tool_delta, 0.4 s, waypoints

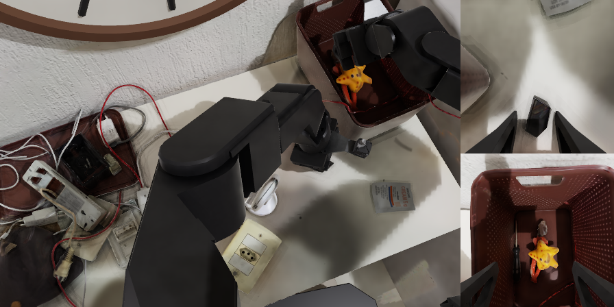R 239 660 498, -14 85 51, 93 -6 37, 84. L 189 817 328, 36 93 -7, -35 7 -94, 42. Base. Camera 834, 0 92 38, 100 0 0

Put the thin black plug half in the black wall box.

R500500500500500500501 L499501502500500500471 B500500500
